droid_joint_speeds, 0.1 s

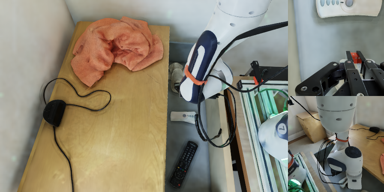R joints -42 41 6 -147 22 190 30, 289 -243 -132, 1 0 -100, 100 0 1, 14. Camera 468 188 671, 3 -46 -89, -100 -5 0

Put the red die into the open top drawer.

[-0.05, 0.44, 0.03, 0.28, -0.02, 0.19, -0.02, 1.00]
